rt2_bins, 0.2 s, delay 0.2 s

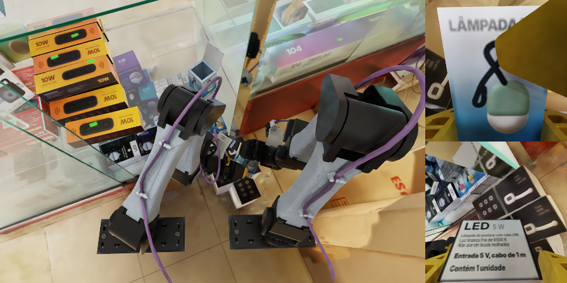R 238 -154 383, 37 40 -84, -16 -86 -48, 71. L 196 -110 360, -2 -89 -45, -53 -37 76, 55. Camera 8 -5 1116, 35 -2 -94, -3 -100 1

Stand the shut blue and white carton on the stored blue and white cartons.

0 128 128 128 129 127 128 84 128 128 128 128 128 128 114
